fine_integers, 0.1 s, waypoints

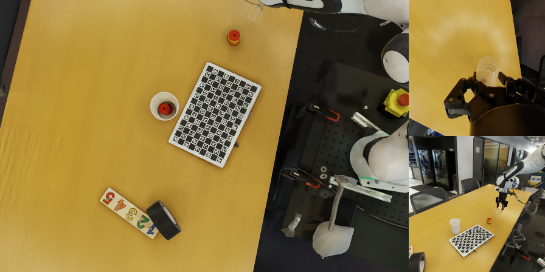R 517 -345 129, 1 11 -99, -96 29 2, 62. Camera 488 219 1473, 3 -7 -100, -94 -35 0
51682,-34516,12929,-18209,24607,1311,6228

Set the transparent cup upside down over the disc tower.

51389,-31759,14662,-19071,26612,-1457,6218
